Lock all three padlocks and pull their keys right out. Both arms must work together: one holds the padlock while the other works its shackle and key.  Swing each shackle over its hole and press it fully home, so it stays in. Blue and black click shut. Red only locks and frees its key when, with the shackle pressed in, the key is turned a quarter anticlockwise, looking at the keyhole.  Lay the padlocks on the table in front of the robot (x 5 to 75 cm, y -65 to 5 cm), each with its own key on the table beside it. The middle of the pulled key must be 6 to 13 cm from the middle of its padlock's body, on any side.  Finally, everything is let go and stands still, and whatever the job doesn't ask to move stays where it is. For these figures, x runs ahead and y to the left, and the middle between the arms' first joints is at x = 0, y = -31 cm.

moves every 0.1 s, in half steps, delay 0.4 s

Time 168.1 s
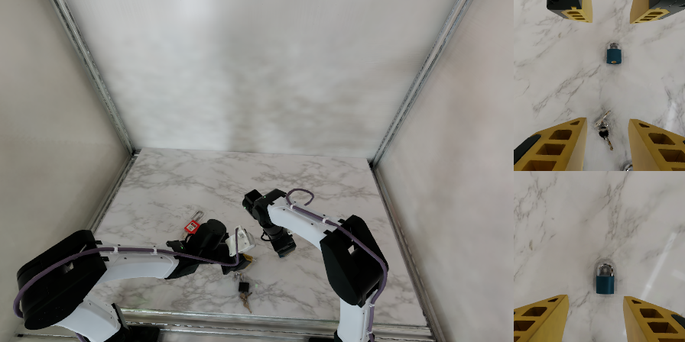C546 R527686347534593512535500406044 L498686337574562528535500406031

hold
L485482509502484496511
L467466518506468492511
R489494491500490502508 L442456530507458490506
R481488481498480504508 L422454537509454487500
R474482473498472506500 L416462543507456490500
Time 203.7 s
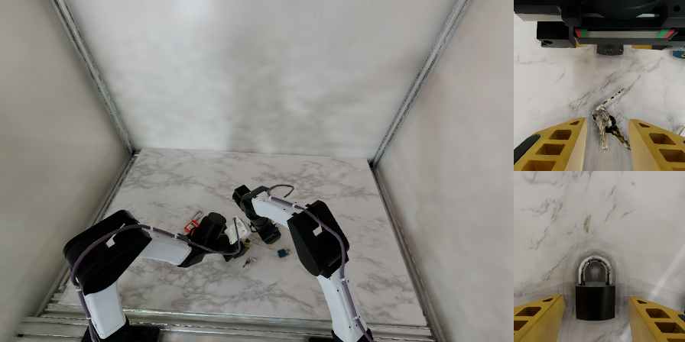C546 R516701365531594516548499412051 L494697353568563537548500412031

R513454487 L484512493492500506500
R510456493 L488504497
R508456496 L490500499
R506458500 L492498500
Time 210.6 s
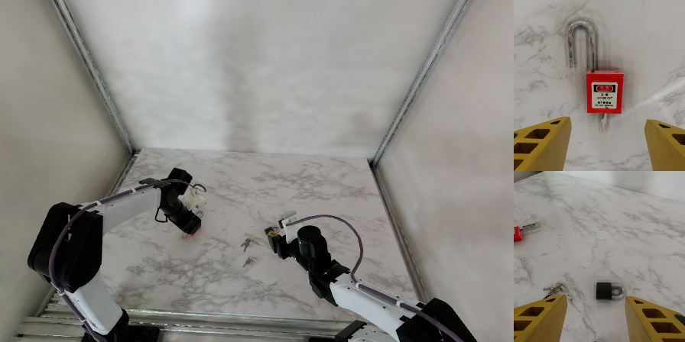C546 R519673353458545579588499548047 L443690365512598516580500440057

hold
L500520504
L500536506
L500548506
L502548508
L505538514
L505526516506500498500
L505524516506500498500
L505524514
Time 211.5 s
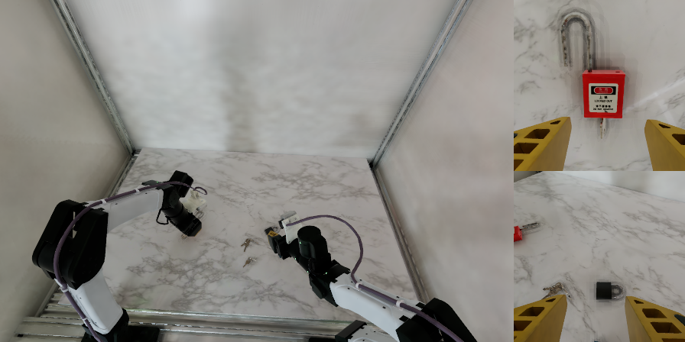C546 R520673353458545579588499548047 L443694364511598514580499440057

L505526512
L505526510
L504524508
L504518508
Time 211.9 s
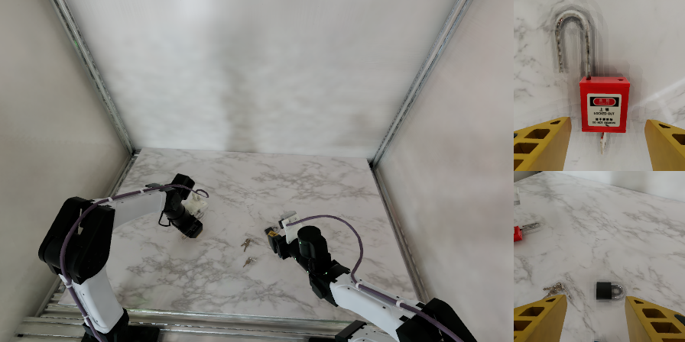C546 R520673353458545579588500548047 L443698365511598514580499440057

L502512508
L502510508
L502510506
L502510504
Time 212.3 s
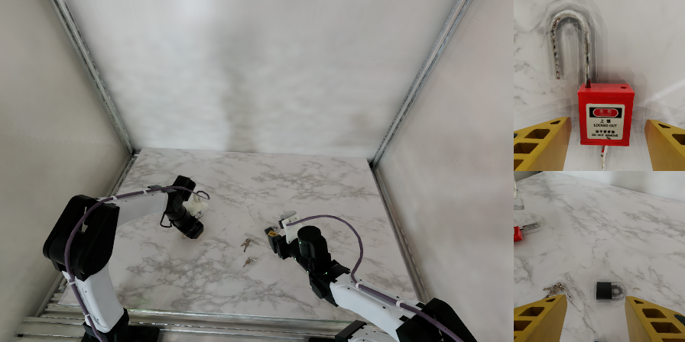C546 R520673353458545579588500547047 L443701366511598514580500440057

L502510504
L500508504
L500504504
hold
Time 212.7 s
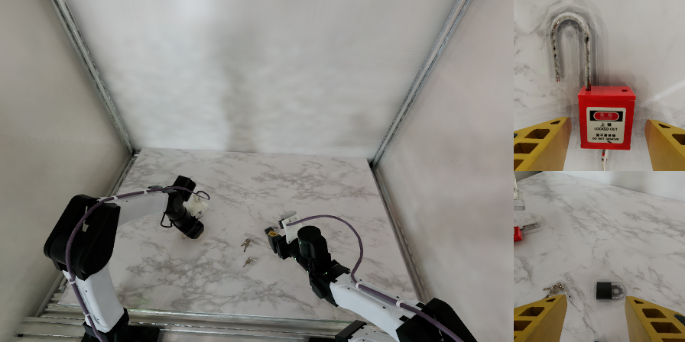C546 R520673353458545579588500547047 L444701366511598515580500440057

hold
hold
hold
hold
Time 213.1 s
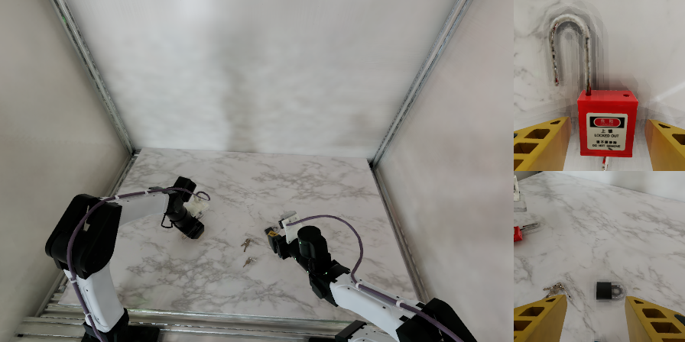C546 R520673353458545579588500547047 L444702367512598515580500440057

R498500500520474467500 L500500498500500500460
R498500498542446433500 L500500498500500500460
R498498498563424408500 L500474496500500500462
R492500496576412393500 L500450494500498500463
R467500490565420418500 L497426476496504492463
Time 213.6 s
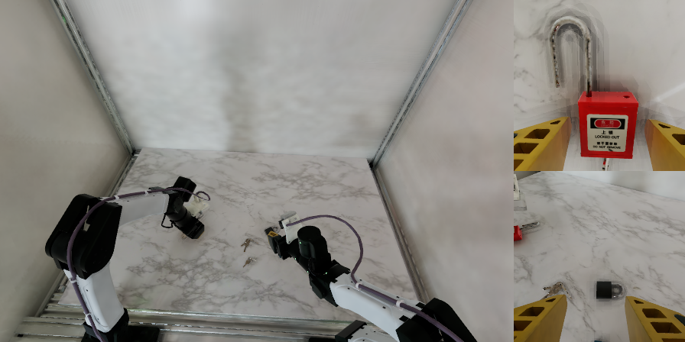C546 R520673353458545579588498548047 L444702367512598516580500440048

R445498487553432445500 L494400464493510484490
R437494488538446468500 L498386462495514476490
R423488489535456480500 L500402460496518472490
R405482488533458488500 L503424452494520470490
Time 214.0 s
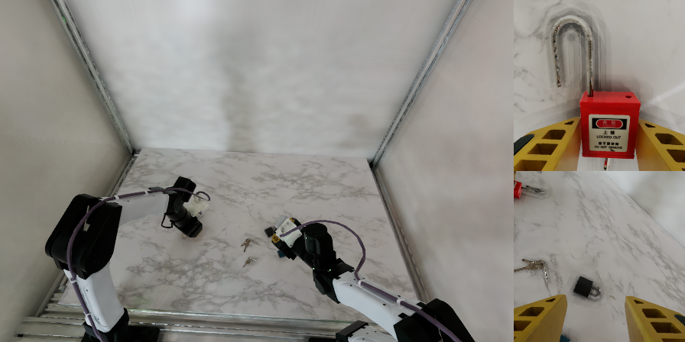C546 R521674354452545575561456565047 L443702366511598515580500440038

R395476492532462492500 L505446444490524471490
R396468500534464496500 L507460449498550474490
R396460506536468500500 L508470459509578477490
R400462506536470500500 L512472473519594481490
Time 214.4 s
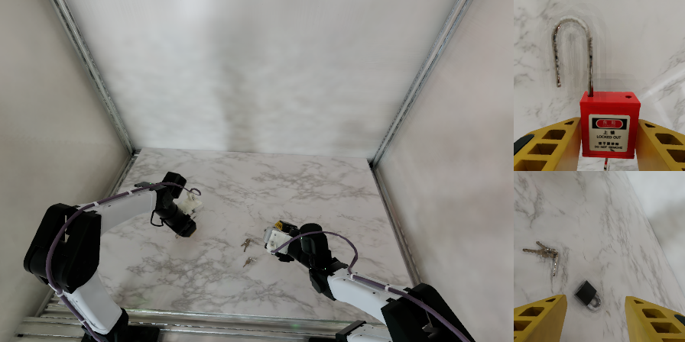C546 R514678351443546568533437571047 L441692361519598511577492437038

R400466506536472500500 L513472479527604480490
R400468506536472500500 L513472481529610478490
R402470506536472502500 L513474481531610478490
R404472506536474502500 L513476483533608478490
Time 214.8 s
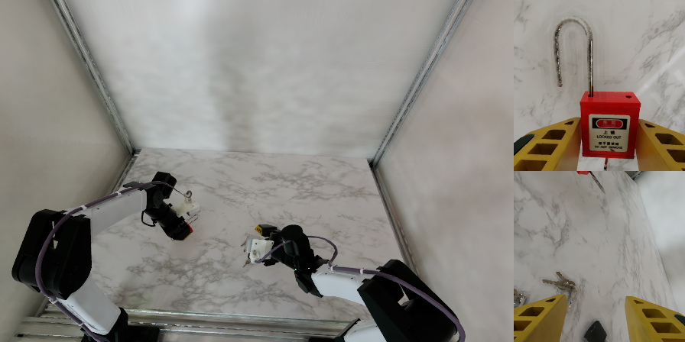C546 R498679349433544559516431570047 L441689357529595506560487421038

R410472505534476502500 L515478487531602478490
R418472503530478504500 L515480487527590478490
R430472504528480504500 L513478489523578479490
R450476503524484505500 L514472493517558481490
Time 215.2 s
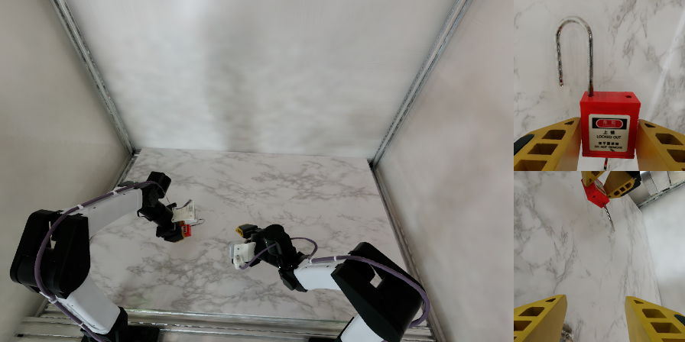C546 R484680348425540553504423564047 L440688356536593503514498401038

R456478503522484505500 L514470495511536483490
R458480498520482505500 L514470493503520486490
R456480499520482505500 L514472491499512488490
R458482497520482505500 L512474491495506488490
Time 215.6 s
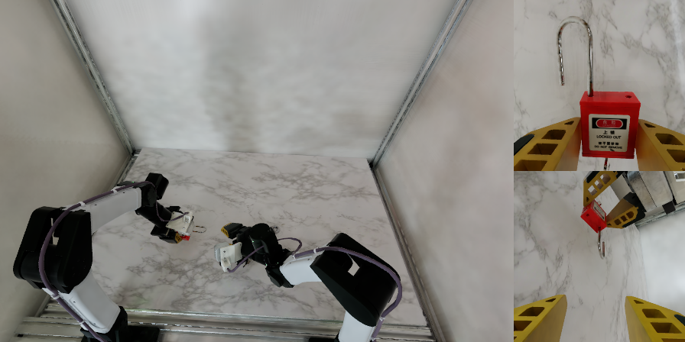C546 R474680349421536549498418557047 L440689355541591499473511404038

R460482494518482505500 L512474491495504488490
R462482494518482505500 L510478491495502490490
R462482494518482505500 L506484492496500494490
R466482494516484505500 L504490492
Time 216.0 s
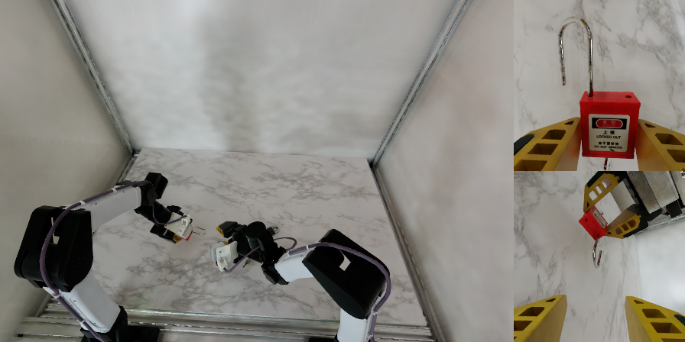C546 R470680350419534547495415552047 L441689355543590499462517409038

R471484492514486505500 L502494496
R477482491512488505500
R479482491510490505500
R480484493510492505500 L498498502
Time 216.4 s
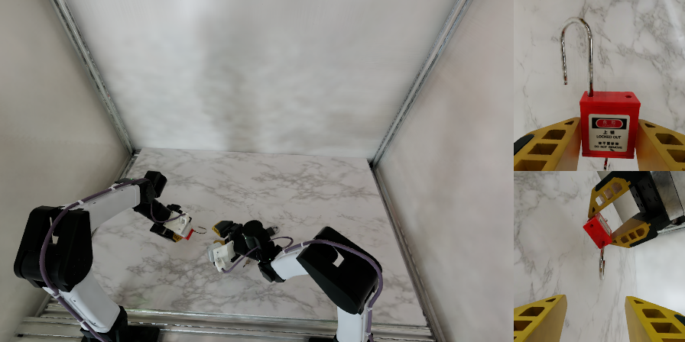C546 R467680351417532545492413548047 L442686355547588496462517409038

R480484493508492506500 L498498502
R484486495508494506500 L498498502
R490490497506496504500 L500498502
R496494498 L498498502
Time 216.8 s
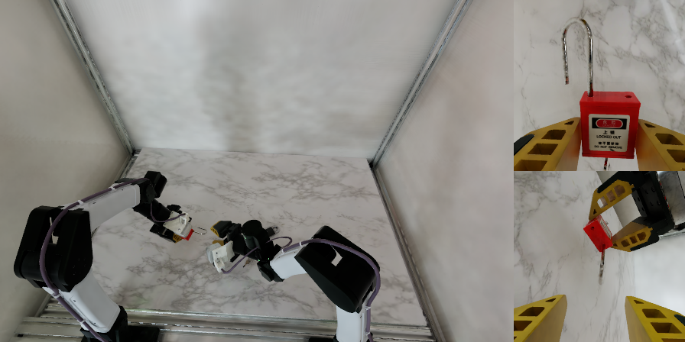C546 R466680350416531543491412546047 L442686354547588495462516409038

hold
hold
hold
hold
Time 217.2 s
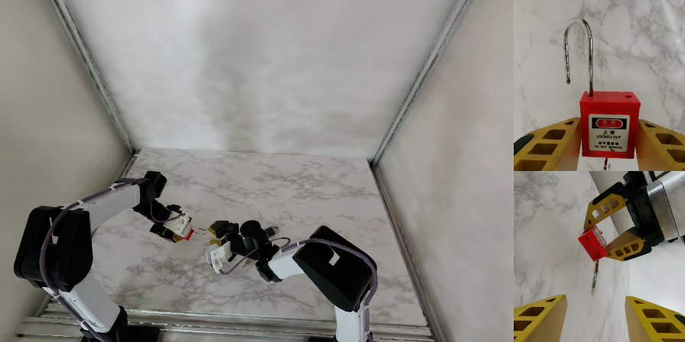C546 R464678350414528542492410542047 L442686354547588495462516409038

hold
hold
hold
hold
hold
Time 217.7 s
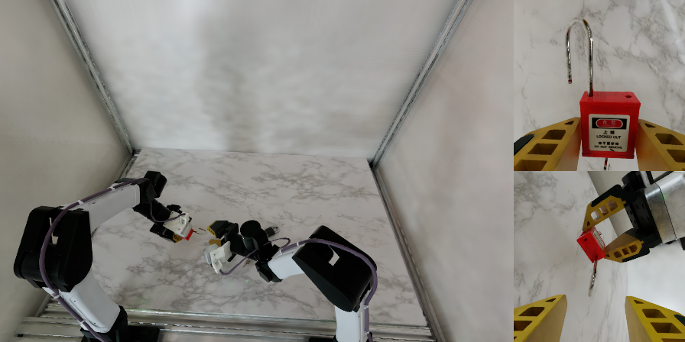C546 R463678350413527542492409542047 L442686354547588496462516409038

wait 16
R500502500473506512500 L510494495
R500502500447514523500 L517488491
R502502500451514521500 L527486486
R502502500467508514500 L535486482
R502502500480504507500 L541490478
R500502500488502505500 L543494475
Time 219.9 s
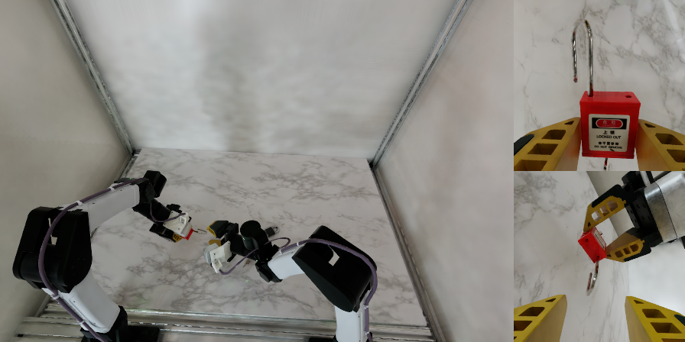C546 R463678350413527542494411546047 L442685355547588497463517409038

R500502500492502502500 L541496476
R502502500494500502500 L539496478
L529498484
L517502489
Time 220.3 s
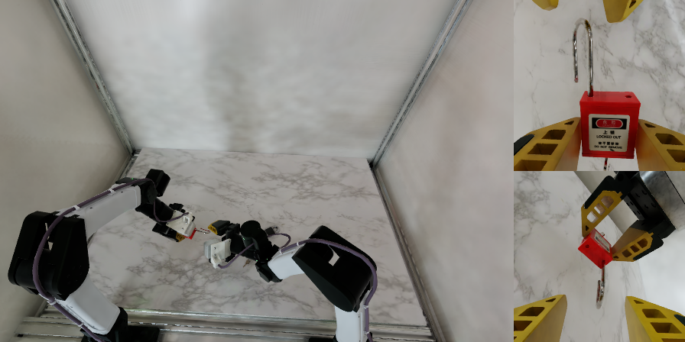C546 R463678350413527542503419559047 L446682353547588498463518409038

R500502500498500500460 L510504493
R500502500500500500460 L508506494
R500500502500500498475 L510504493
R502504498500498498495 L510502495
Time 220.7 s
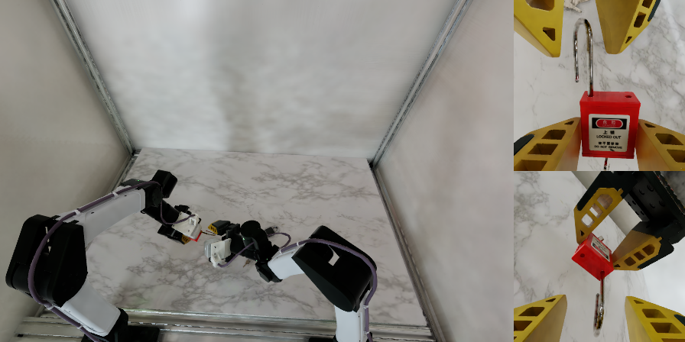C546 R463678349413527542504421561047 L451681351547588497463517409038

R502504498 L510502495
R502504498 L508502496
R500504498 L506502496
R500504498461510516497 L500500504
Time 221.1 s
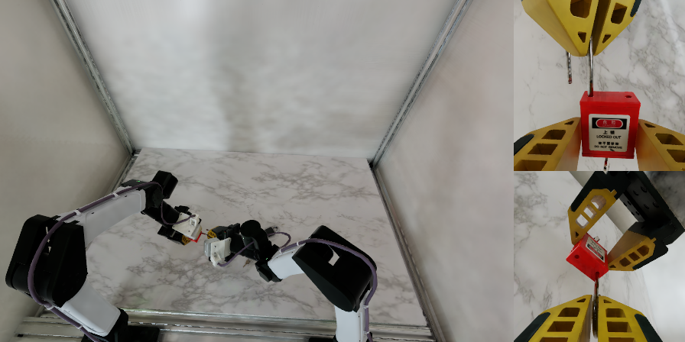C546 R463677350413527542505421561004 L451682350547588497464516408038

R500502496420522535497 L497498510
R500502498385532553497 L493498514
R500502500363540562497 L491498521
R500500500354544569497 L489500525
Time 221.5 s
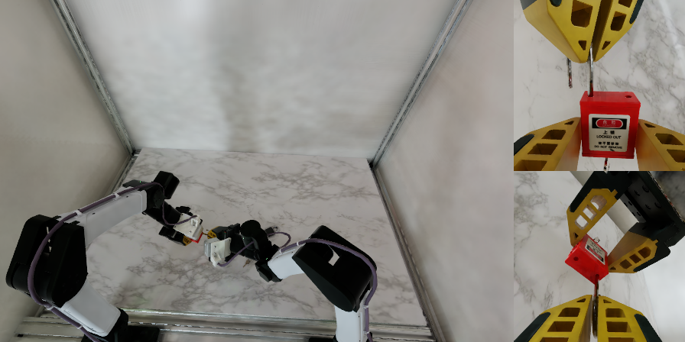C546 R463677350413527542505422562004 L452682350547588496464516408038

R500498502348546571497 L490502529
R502498504346548571497 L488504531
R502498506344548571497 L486508533
R502496506344550573497 L488508533
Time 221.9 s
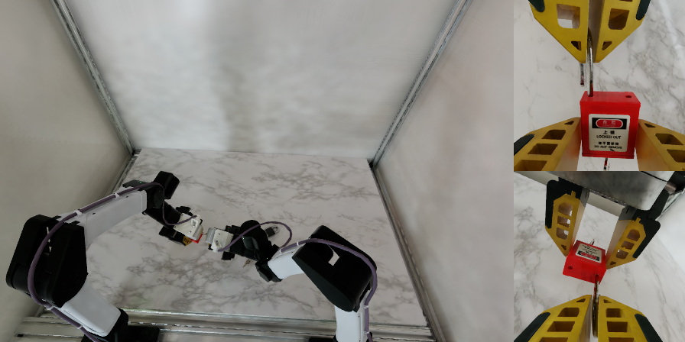C546 R463678349413528540527459587004 L452682350547588496464516408038

R500494506342550573497 L490508533
R500492508342552573497 L492506531
R503492510342554573497 L492506531
R503492510385542555514 L498502528
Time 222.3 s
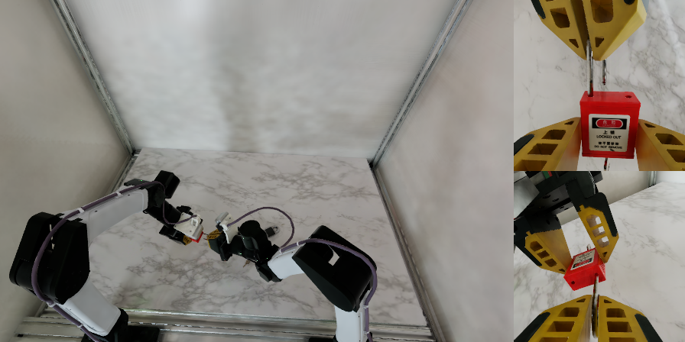C546 R463679348413529539547532582004 L452682351547588495462515409038

R503492512428530536507 L502498526
R505492514463520518500 L505496524
R505492514492512506500 L503498524
R505492514510506499500 L501498524
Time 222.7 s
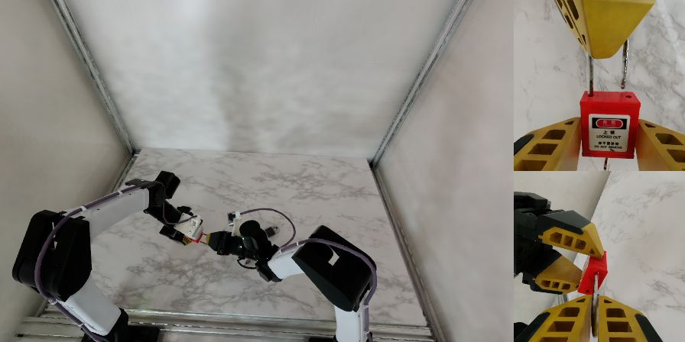C546 R463679347412529537541586529005 L451683351547588494461515409038

R505490514512506499500 L501498524
R505490516512506499500 L499500522
R503490514512506499500 L499502518
R503490514510506499500 L499502518
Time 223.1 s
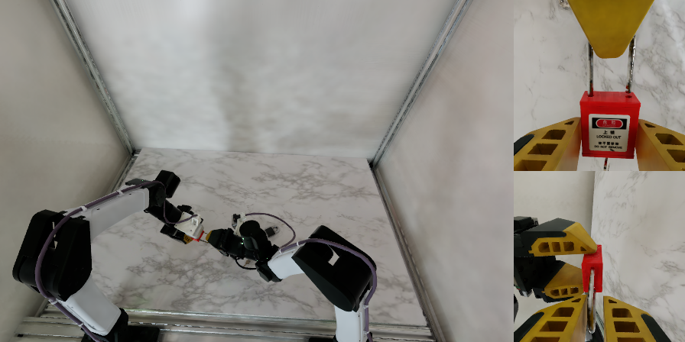C546 R463679347412530536534594506011 L452683352547588496461517409038

R503490514510506499500 L499502518
R505490514510506499500 L499504514
R503490514510506499500 L496504506
R503490512508506502500 L496504500
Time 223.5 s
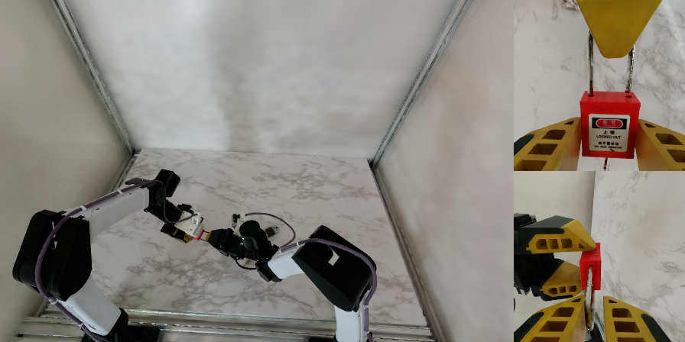C546 R463679347412530536534594507011 L452683353547588497462518409038

R500490508506504502500
R500490506
R498490504
R498490502
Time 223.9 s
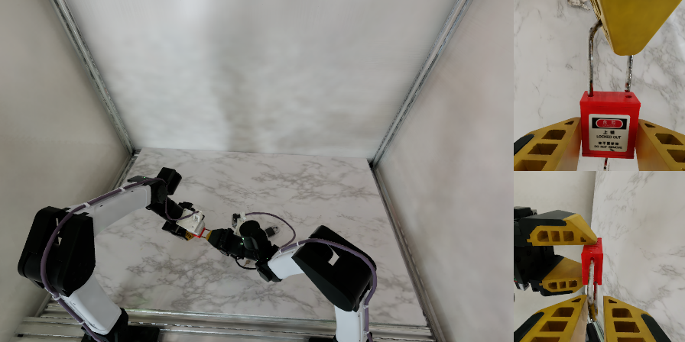C546 R463679348412530538536593509011 L453683355547588497462517409038

R498492500
R498494500
R498496500
hold
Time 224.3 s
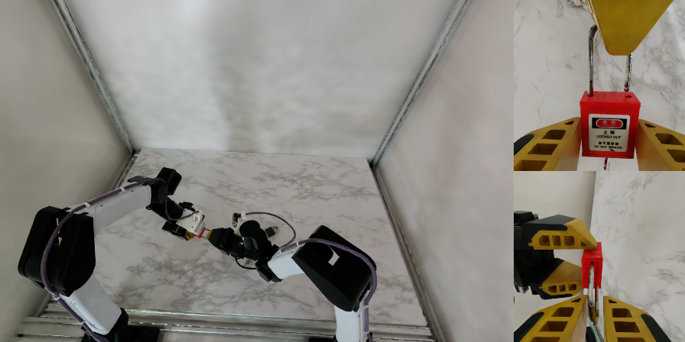C546 R463679349413530540536593510011 L453683355547588497462517409038

hold
hold
hold
hold
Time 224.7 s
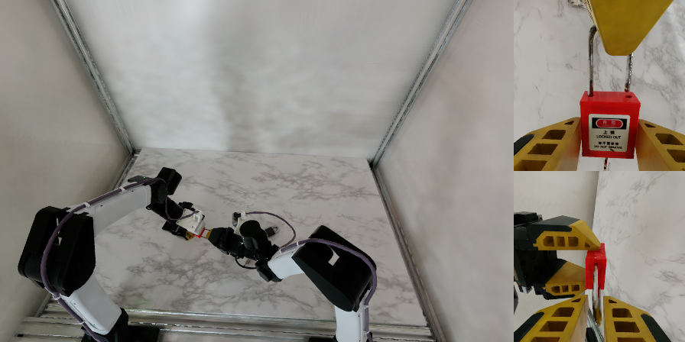C546 R463678349413528540535593511011 L453683355547588497462517409038

R500500500498500500489
R500500498498500500489
hold
hold
hold
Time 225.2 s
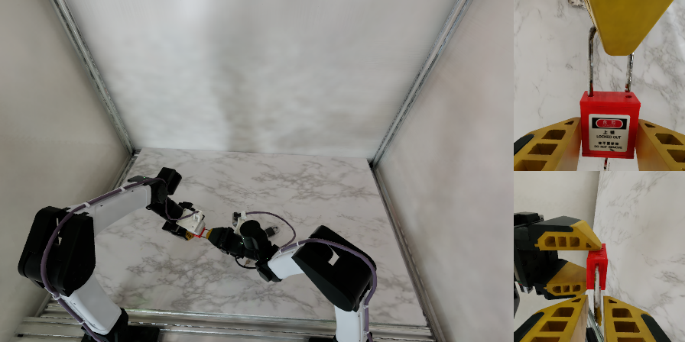C546 R463678349413528540535593511007 L453683355547588497462517409038

R496500502506498500498 L506500496498502500490
R492502504510498499498 L514498491498502498490
R492500504510498499498 L514498491
R492500504502500502498 L512496491
R494500506492504506498 L515496491496500496490
R494500506486506509498 L517494491496500494490
R494500506481508511498 L517494489496502494490
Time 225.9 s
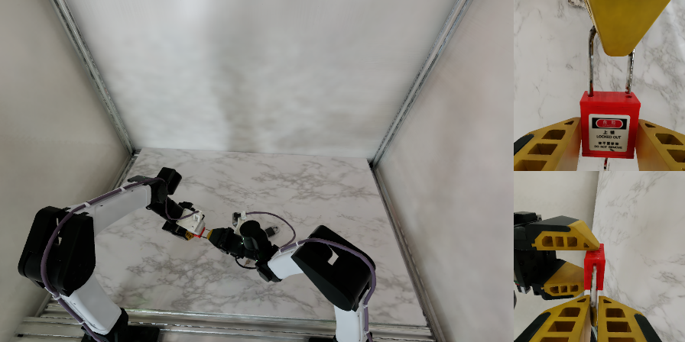C546 R463678349413528540535593512003 L453683355547588497462517409038

R492500508477508513498 L521494489495502490490
R492502508475510514498 L523492487493502490490
R490502509488506507498 L527492486493502488490
R492504508502502500498 L529490484493502486490
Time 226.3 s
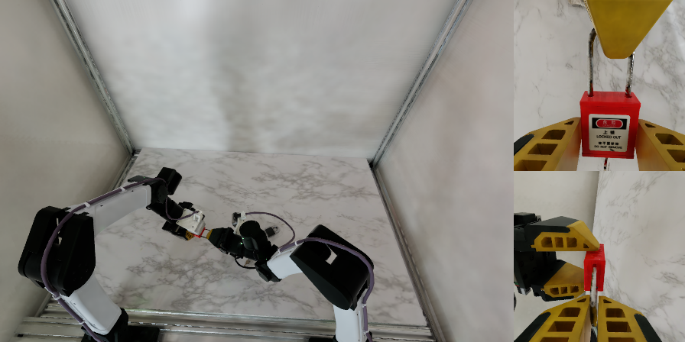C546 R463679349413528540534594509003 L452683355547588497462517409038

R491502511512500495498 L531488484493504484490
R491502511518498493498 L535488482493504482490
R493502510523496491498 L535486482493504482490
R492502508527496488498 L537486480493504480490
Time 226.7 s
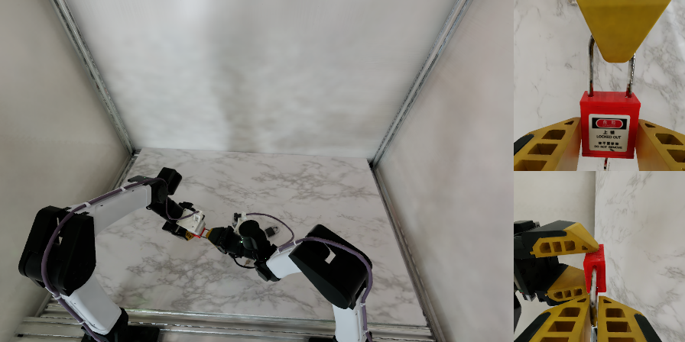C546 R462679349412527540530595501003 L452683355547588497462517409038

R492502508518498493498 L537486480491504481490
R492502506506500498498 L537486478491504481490
R492502504506500498498 L537486476489504481490
R492502504506500498498 L537486476489504481490
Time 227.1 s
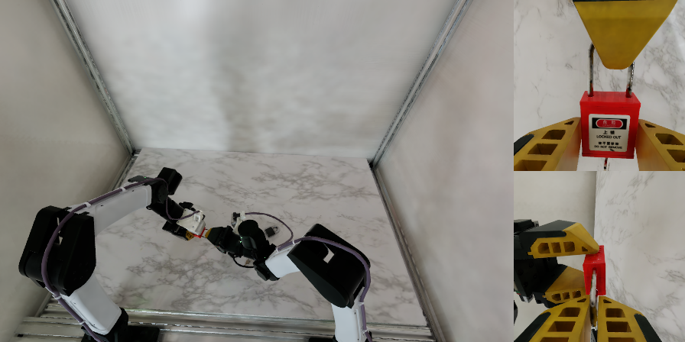C546 R461679350412527540531595504003 L453683355547588497463517409038

R492502504506500498498 L537486476489504481490
R492502504506500498498 L537486476489504481490
R492502504506500498498 L537486476489504481490
R492502504506500498498 L537486476489504481490
R492502504506500498498 L537486476489504481490
R492502504506500498498 L537486476489504481490
R492502504506500498540 L537486476489504481490
R492502504506500498540 L537486476489504481490
R494504502506500498525 L533488478491504485490
R498510498 L519492485493502490490
R512506491 L484504503500498506490
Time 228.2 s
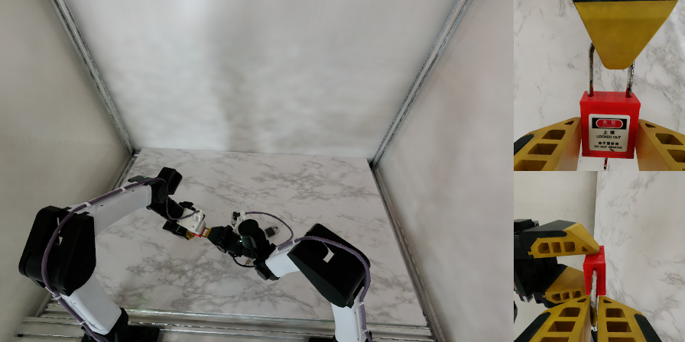C546 R461679350412527540532595505010 L453683355548588497463518409038

R523498485498502498500 L455514519507496518490
R537492480 L455514519507496520490
R547486477 L461514518509498517490
R549472477498502504500 L469510516509500514490
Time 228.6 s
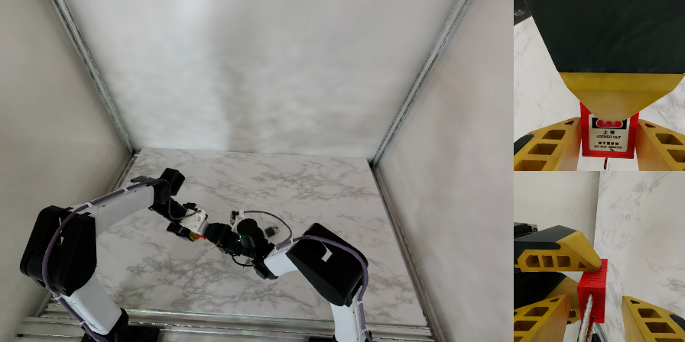C546 R460679351413526541532594508041 L458681353554584493462517409038

R549468479 L473508516509500512490
R537474486535486478494 L473506516507500510490
R528476492573472452494 L475504516507500510490
R518484493602458430500 L479502513485460513490
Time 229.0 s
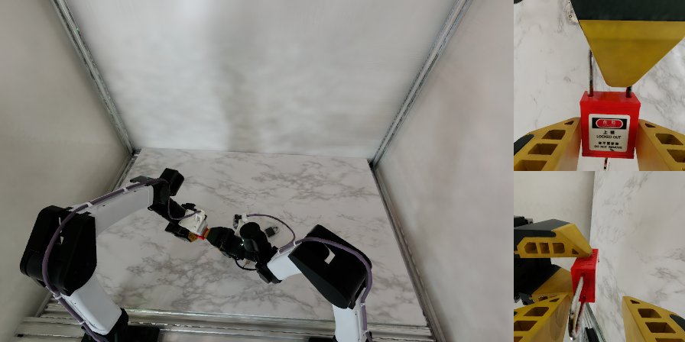C546 R464680348413529540534594506042 L456682353551585493463515408038

R514494493615450417500 L486500509463422514490
R512500493619442413500 L492498508445386515490
R514504491621438409500 L496496508437368516490
R517504491621432409500 L496494508435358514490
